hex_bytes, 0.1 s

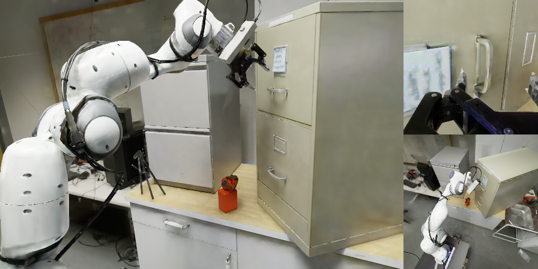R 196 51 894, 71 68 18, -65 74 -17, 72. Camera 627, -2 25 97, 100 6 0

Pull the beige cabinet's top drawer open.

80380486F800800800A0E
